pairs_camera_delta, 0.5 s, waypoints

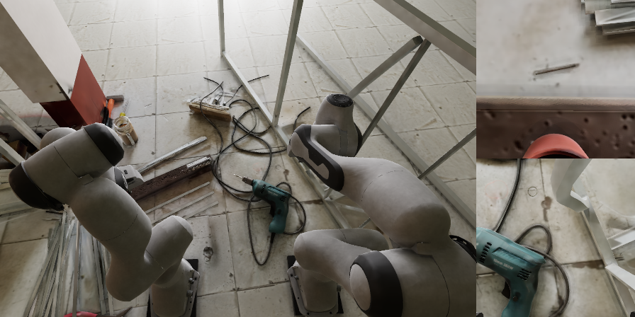R 265 2 967, -3 57 82, 100 -1 4, 78. L -490 152 1168, -2 54 84, 88 -40 27, 39. Camera 1127, 1 -54 -84

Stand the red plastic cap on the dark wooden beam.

L: position x=+1 y=+1 z=-1 rotation rx=-0.1 ry=+0.0 rz=+0.0 grip=+18
